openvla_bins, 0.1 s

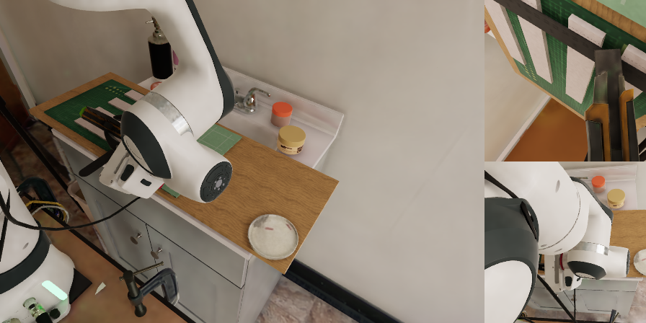R -278 -73 671, -69 -32 65, -50 86 -11, 31. Camera 533, 7 -71 -70

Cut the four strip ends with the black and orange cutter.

128 128 128 128 128 128 38
